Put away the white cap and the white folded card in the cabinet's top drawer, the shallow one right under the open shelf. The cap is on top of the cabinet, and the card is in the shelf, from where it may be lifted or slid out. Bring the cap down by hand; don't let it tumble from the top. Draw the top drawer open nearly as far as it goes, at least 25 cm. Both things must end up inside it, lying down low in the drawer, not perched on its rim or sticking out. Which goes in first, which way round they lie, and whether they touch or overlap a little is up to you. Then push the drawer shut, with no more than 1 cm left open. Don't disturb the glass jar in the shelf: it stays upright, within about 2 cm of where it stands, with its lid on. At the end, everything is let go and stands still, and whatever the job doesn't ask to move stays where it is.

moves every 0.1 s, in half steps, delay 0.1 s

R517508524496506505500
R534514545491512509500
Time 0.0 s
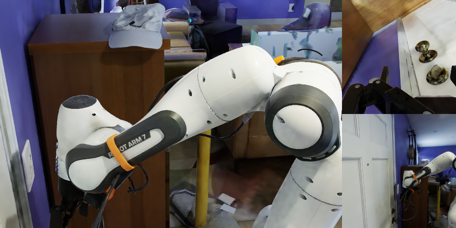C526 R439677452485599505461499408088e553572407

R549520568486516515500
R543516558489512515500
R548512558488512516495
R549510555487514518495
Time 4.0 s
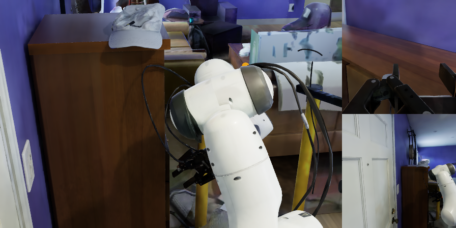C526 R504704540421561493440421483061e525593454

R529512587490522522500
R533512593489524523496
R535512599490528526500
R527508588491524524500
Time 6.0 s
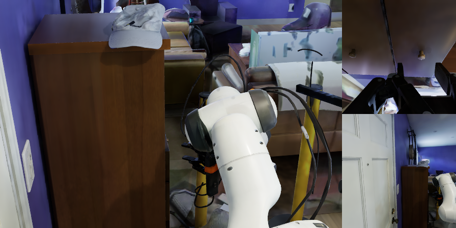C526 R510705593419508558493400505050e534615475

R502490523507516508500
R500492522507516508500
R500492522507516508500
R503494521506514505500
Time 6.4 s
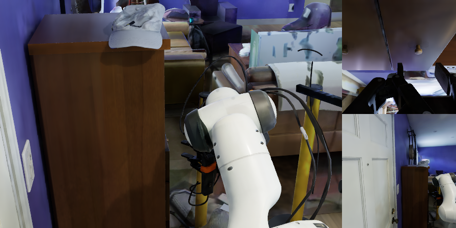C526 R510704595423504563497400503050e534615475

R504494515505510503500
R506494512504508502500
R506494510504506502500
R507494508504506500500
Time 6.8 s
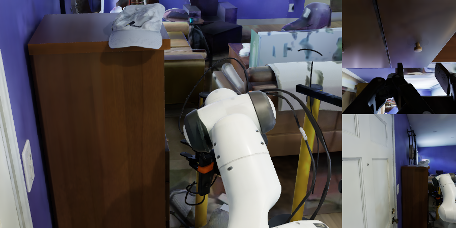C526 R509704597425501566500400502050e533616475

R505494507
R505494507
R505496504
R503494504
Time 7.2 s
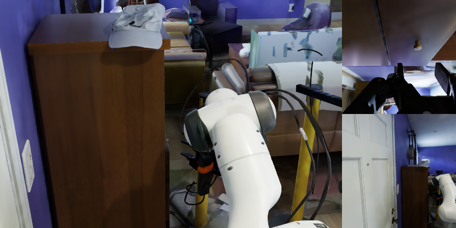C526 R510704598426501568500400501050e534616475

R501494503
R499494502
R499494502
R500494500
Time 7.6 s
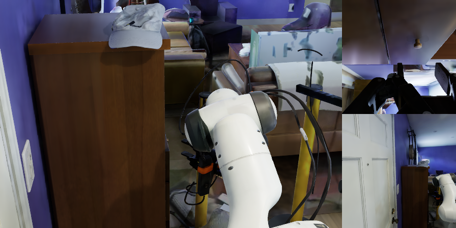C526 R510704598427500568500400500050e534616475

R500494500
hold
hold
hold
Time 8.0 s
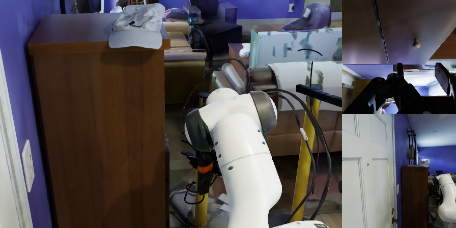C526 R510703598427500569500400500050e534615475

hold
R499502497
R499502497
R499502497
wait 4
R479498508
R456496517
R458494518
R450492525
R454492527
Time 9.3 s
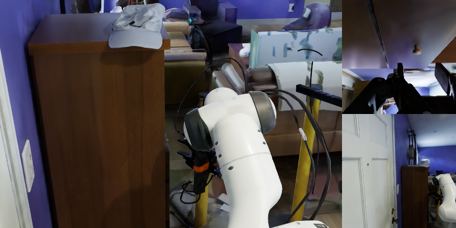C526 R506703599427500568500400500050e533615475

R456494528
R459496529
R466500528
R473502529
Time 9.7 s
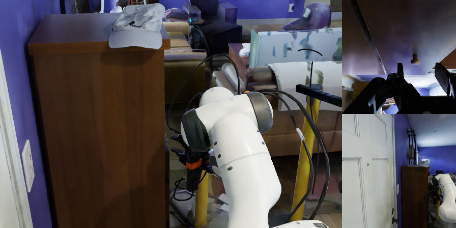C526 R500702601427500568500400500050e532615475

R479506525
R481510526
R481512526
R480514528
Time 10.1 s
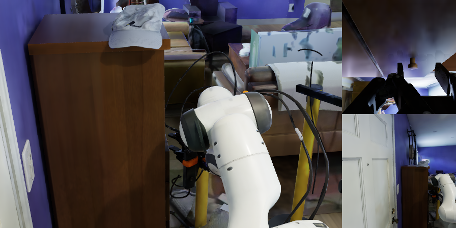C526 R497700603427500568499400500050e531616475

R480514528
R482516523497498501492
R486516520497498501492
R490516517496498503494
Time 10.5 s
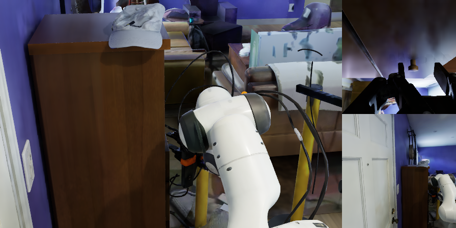C526 R496700604427500569499400499047e530616475

R490514515
R490514515
R491514514
R492512512
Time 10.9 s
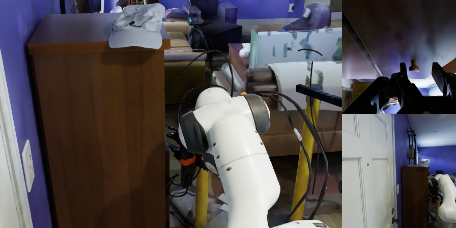C526 R495701605427500568500400500042e530617475

R495510511
R497506505
hold
R502498501501500498490
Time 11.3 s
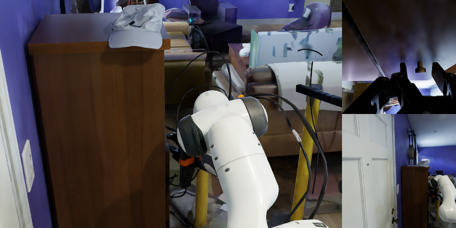C526 R494703607427500568500400501042e529620476

R503496499501500498490
R504496497500502500493
R502498496
R502498496
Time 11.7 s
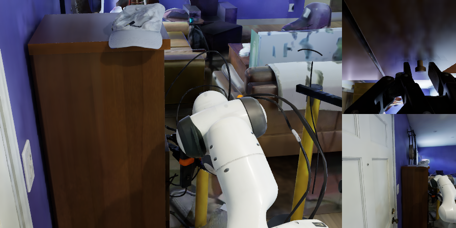C526 R494702607427500568500400501032e529620476

R500498496
R500498496
R500498496
R500498496
R500498496
R502498496500500500468
R502496496502500501468
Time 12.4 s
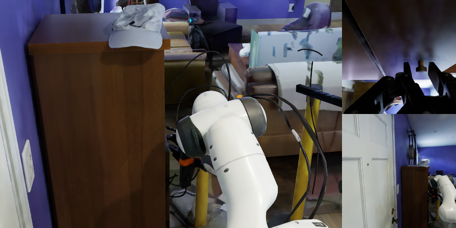C526 R494703607427501568500400501030e529620476

R501494498502500501471
R500500496501500498481
R500502496501500498484
R500502496501500498484
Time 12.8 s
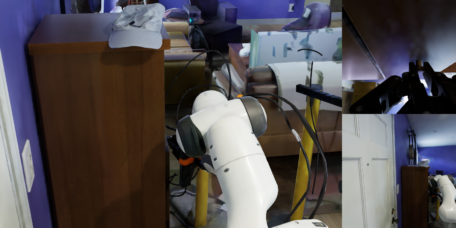C526 R494702607427500568500400501016e529620476

R500502496501500498484
R500502496
R500502496
R500502496
R500502496
R500502496
R500502496
R500502496
R500502496
R500502496
R500502496
R500502496
R500502496
R525502499
R548502501
R577502506
R605502508
R617502510
R625502511
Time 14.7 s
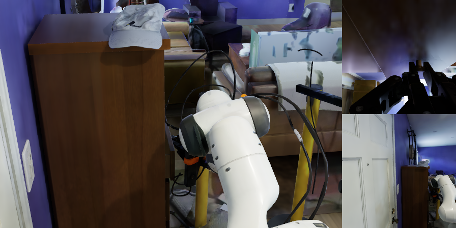C526 R499702608428501569500400500016e531620477

R622502510
R611502509500494504490
R605502508500490504490
R603502507500490504490
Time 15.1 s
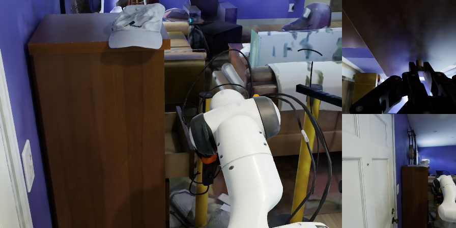C526 R518702610430502571498400500016e538620478

R599502507500490504490
R603502507500490504490
R605502508500490504490
R603502507500490504490
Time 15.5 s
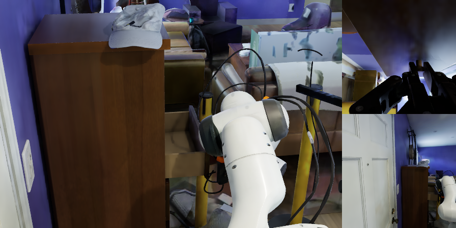C526 R530702611430501571498400500016e543623480

R607502509500490504490
R609502508500490504490
R605500508500488504490
R601500506500488504490
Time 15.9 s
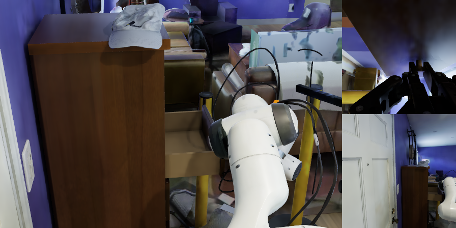C526 R545702613430501572498400500016e550627482

R590500506500488504490
R576500503500488504490
R564500502500488504490
R545500499500488504490
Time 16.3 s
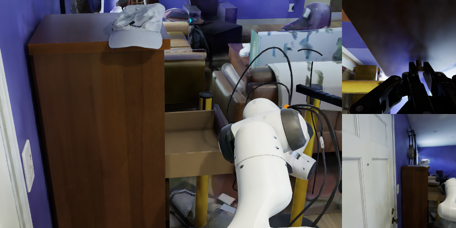C526 R557702615430501572498400500016e556631483

R538500498498488504490
R532500498498488504490
R530500497498488504490
R530500497498488504490
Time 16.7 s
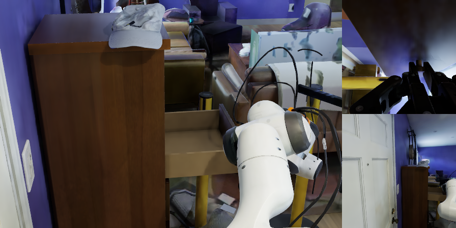C526 R562702616430501572498400500016e559633483

R532500498498488504490
R532500498498490504490
R530500497498490504490
R526500497498490504490
